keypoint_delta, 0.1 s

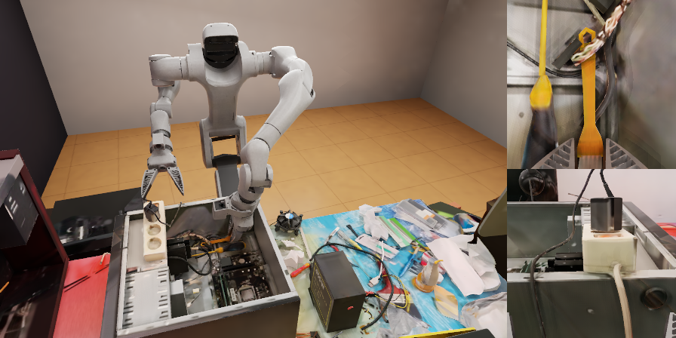R -306 712 888, 18 35 -92, -98 0 -20, 119. L -76 861 837, -24 94 23, -22 -28 94, 21. Base. Camera 896, 0 56 83, 100 0 0

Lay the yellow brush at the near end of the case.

R500500500 L499500501498497514504505486 B500500500
